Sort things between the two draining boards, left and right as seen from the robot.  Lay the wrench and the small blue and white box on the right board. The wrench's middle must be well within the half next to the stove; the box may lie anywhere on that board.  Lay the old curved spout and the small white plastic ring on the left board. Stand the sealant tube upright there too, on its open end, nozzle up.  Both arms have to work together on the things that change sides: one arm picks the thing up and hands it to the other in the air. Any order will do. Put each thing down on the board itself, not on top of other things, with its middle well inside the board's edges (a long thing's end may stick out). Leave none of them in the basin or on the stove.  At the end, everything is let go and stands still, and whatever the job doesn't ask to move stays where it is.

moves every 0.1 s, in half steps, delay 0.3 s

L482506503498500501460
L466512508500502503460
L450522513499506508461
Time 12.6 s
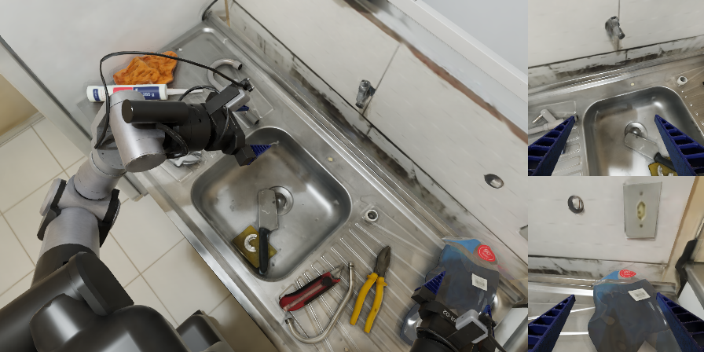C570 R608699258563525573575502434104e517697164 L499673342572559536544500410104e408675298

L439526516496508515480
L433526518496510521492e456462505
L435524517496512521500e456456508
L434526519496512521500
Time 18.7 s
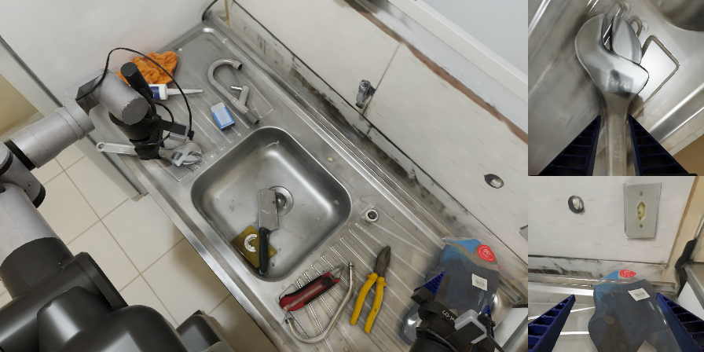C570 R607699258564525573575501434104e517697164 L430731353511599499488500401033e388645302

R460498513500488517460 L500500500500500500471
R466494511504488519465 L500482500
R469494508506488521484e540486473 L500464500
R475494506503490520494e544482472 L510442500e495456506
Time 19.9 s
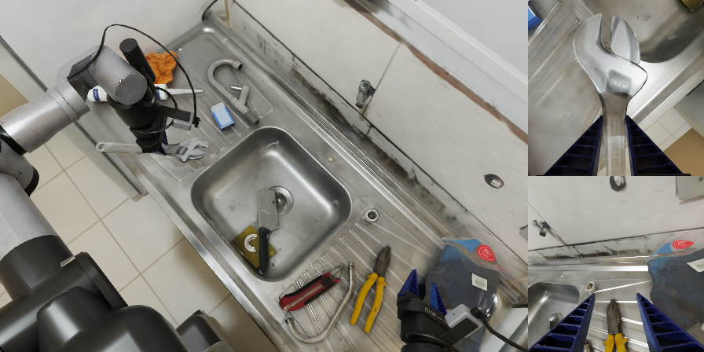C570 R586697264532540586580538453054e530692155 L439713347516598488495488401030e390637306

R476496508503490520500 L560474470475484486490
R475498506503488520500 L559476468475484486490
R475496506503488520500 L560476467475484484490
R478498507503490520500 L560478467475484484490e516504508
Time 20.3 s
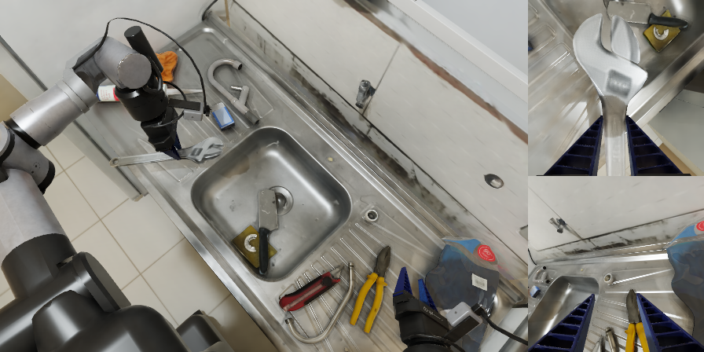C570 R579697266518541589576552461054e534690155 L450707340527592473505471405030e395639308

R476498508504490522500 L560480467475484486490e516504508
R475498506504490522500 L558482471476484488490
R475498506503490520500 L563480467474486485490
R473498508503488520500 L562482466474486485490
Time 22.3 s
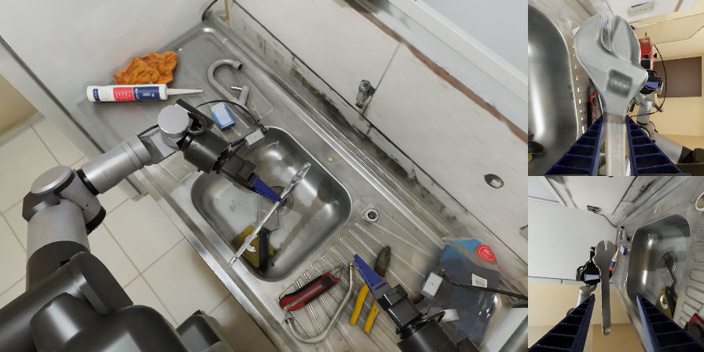C570 R548693275453514587521598495054e539689170 L512695305585519452510403479030e405672299

R483500508501494512500e507496502 L530488483491494494490
R478498507502492513500e508494504 L536488485491494494490
R478504507500494510500 L534488475491496492490
R485500506500496507500 L523488488495496494490
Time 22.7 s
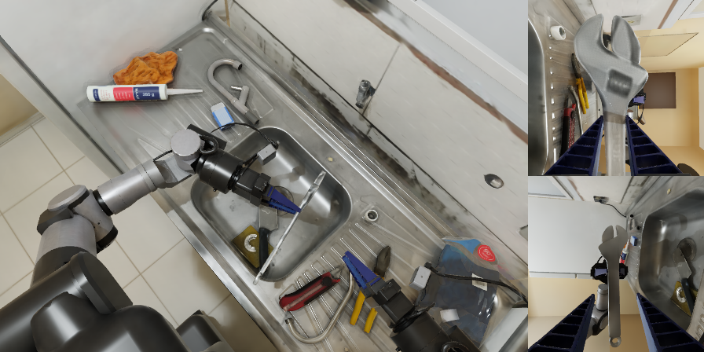C570 R543693277446506584508600498054e539688175 L522694299590506458504400494030e408680293

R486498505 L519490488
R486498505502498503500 L519492488
R486500505 L518488487
R491502504e507498492 L516488491498500497490
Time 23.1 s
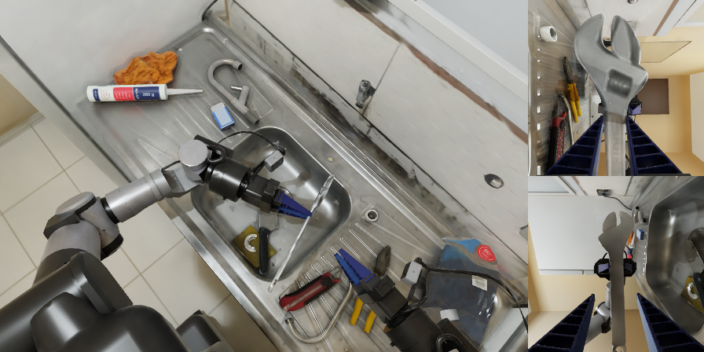C570 R540693278442502582502600499054e540688176 L528694296592502461501400498030e411683290

R492500503e510496490 L514488492
R491504502498498501500 L514490492
R491500502 L512490493
R492500503 L512488493
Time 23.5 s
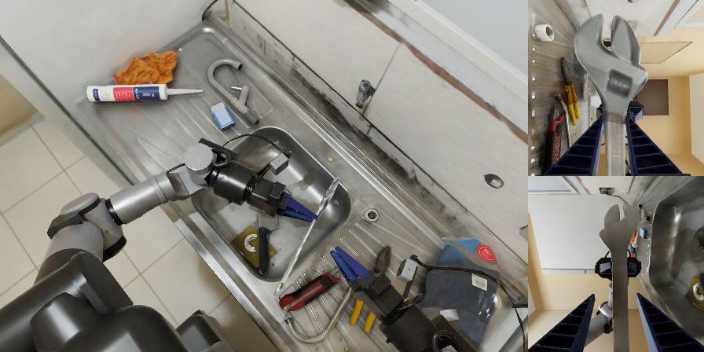C570 R538692279442500581501600501054e539688176 L531694295592501461501400499030e412684290

R492498503 L511488494
R496500501 L506488495
L505490496
L503490498
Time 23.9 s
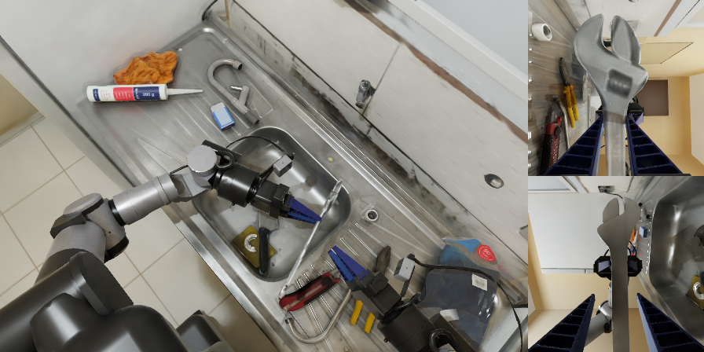C570 R537692279441500581500600500054e540688175 L533694294592501461501400499030e413684290

L503490498
L502490499
L502490499
L502492499
L503494500
L501496502
hold
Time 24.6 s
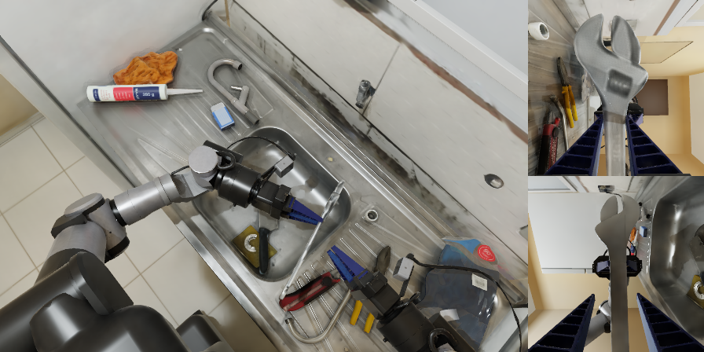C570 R536692279441500581500600500054e540688175 L533693293592501461501400499030e414684290

hold
hold
R494502515
R487504530
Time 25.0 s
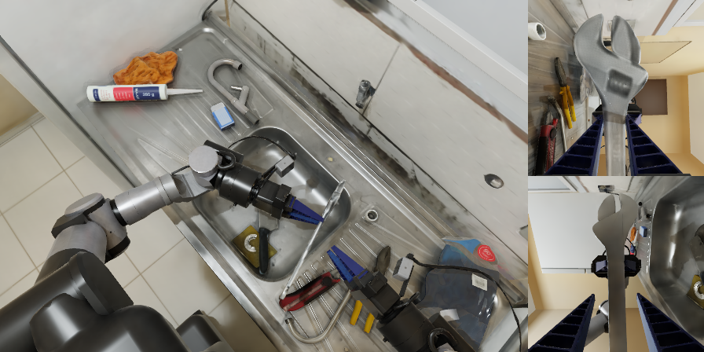C570 R536692279441500581500600500054e539688176 L533693293592500461500400499030e414684290

R480502533
R482500529
R484500522
R487500520e506496501
R489500516e510494497
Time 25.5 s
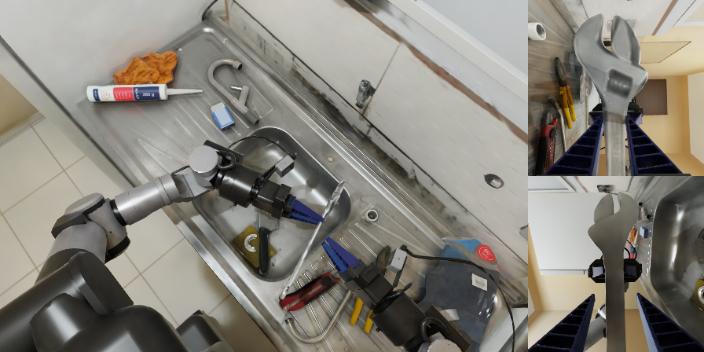C570 R533693285441500581500600500054e539688178 L533692293592500461500400499030e414684290

R493502510
R493500510
R494498512
R491500512
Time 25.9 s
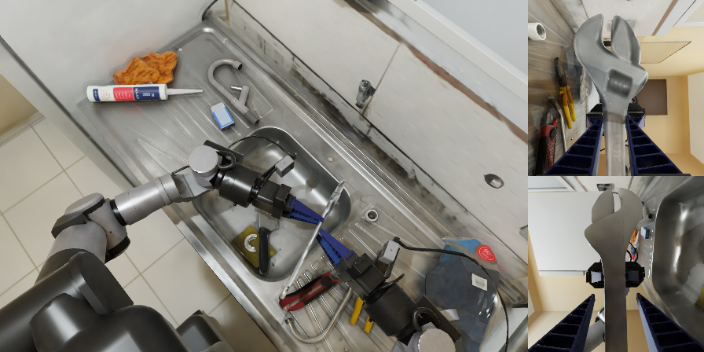C570 R530693289441500581500600500054e539688180 L533693293592500461500400499030e414684290

R494500509
R498500504501500502460e512494493
R501500502501502502460e514494489
R502506499499500498461
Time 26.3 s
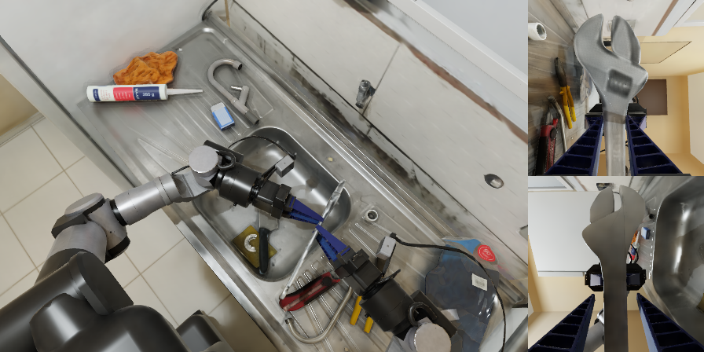C570 R529693291441500581500600500054e539687181 L533693293592500461500400499030e414684290

R502500499499500498473
R502500499499500498473
R502500499502500499473
hold
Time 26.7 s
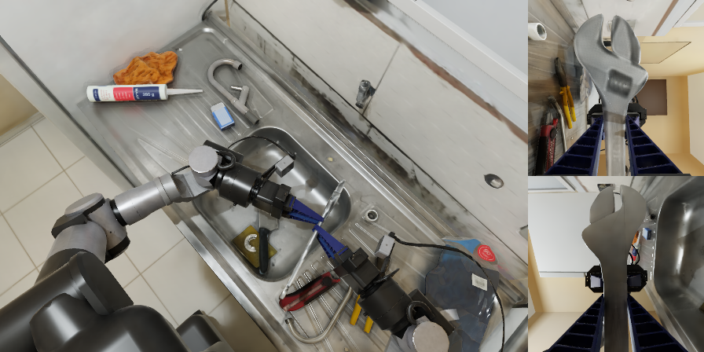C570 R528693291442499581499600500028e540687180 L533693293592500461500400500030e414684290

hold
hold
hold
L500500500498500501526
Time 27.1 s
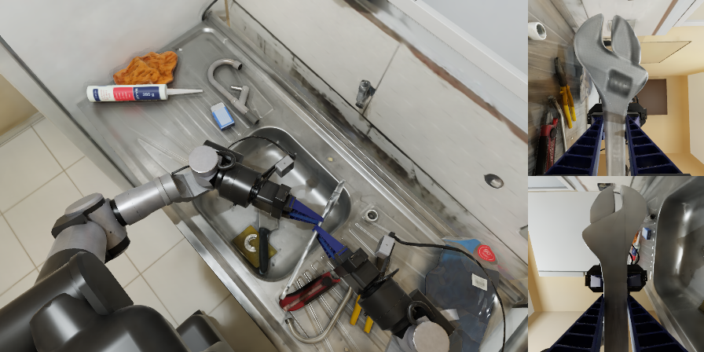C570 R528693291441499581500600501028e540687180 L533693293592500460500400499030e414684290

L500500500500500500526
R516500491 L498500501500500500520
R528494484 L497502500
R544494472499502498490 L494498499
R547494459496504498490 L490496500
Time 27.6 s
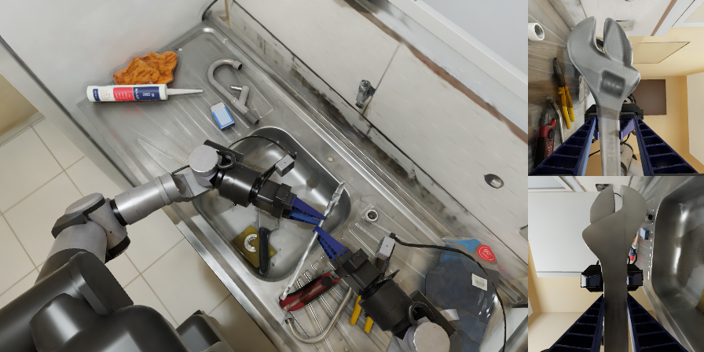C570 R529694290441500581500600500028e541686179 L534692293592500461499400500052e414684290

R541496451488508491490 L488494501497498502500
R533500448482510486490 L490494500494498505500
R525500446478510481490 L490492500488496511500
R522502446476512481490 L491492502484496515500
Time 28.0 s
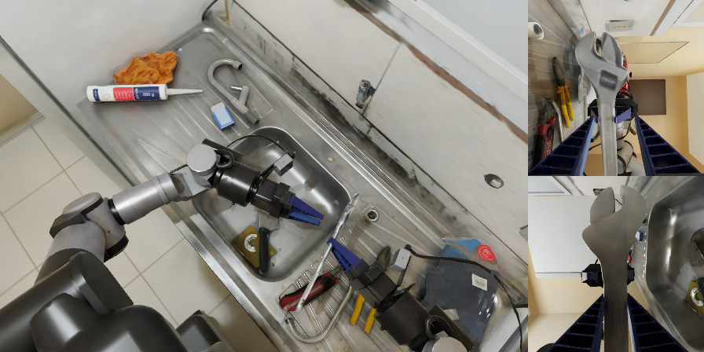C570 R537695283443505582502600495028e544685174 L532691293592500461500400501053e413684291

R517500447474512479490 L490494497482496516500
R516504448474512479490 L490496497480494517500
R513502448476510478490 L489496496480496517500
R512504446474510479490 L488496497479496516500
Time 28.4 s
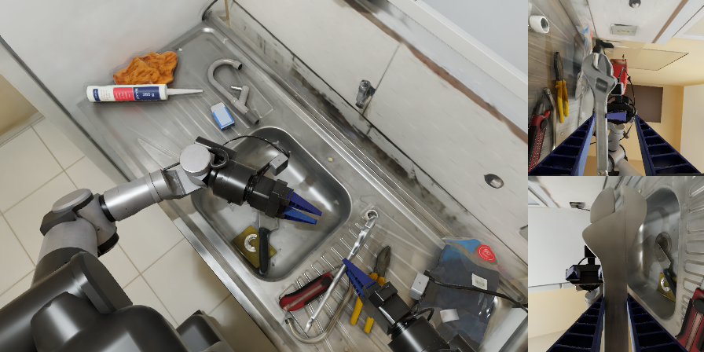C570 R544697271453528584514596476028e549681158 L531688294593504464508401511053e408681292

R513506448474512479490 L489494498479494516500
R515506446474512479490 L490496497480494517500
R513506448476512481490 L489494496482496516500
R513506448476512478490 L489494496482496516500
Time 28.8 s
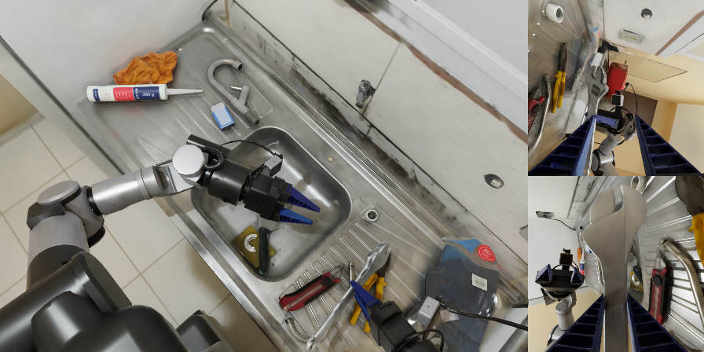C570 R548699259466552579524586454028e553672145 L529687295594509467519406527053e403675295

R513508448476510478490 L489496498480494517500
R513508448474510479490 L489496498480494517500
R513510448474512479490 L490496497480496517500
R511512449474510479490 L490496497479496516500e490468513
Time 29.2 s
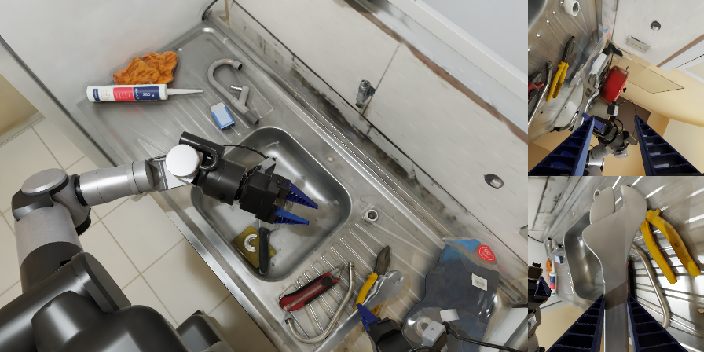C570 R551703247483571568530570435028e556663138 L527685295594516469528413541053e399668299

R510514447474510479490 L490494497479494516500e490468513
R511514449474512479490 L490494500482494516500
R510516450474512479490 L489494498483496518500
R511518452473510478490 L489494498480496517500
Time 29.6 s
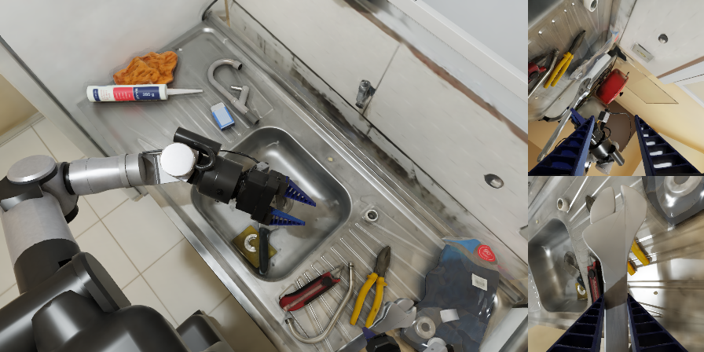C570 R554706235500585552532550419028e559656136 L525683295593522470536425556053e397660302

R509522453473510478490 L490494500480496517500
R507524457474510479490 L490496500480494517500
R506530455476510481490 L490494500482494516500
R507534457476510481490e515498539 L490494497479494516500
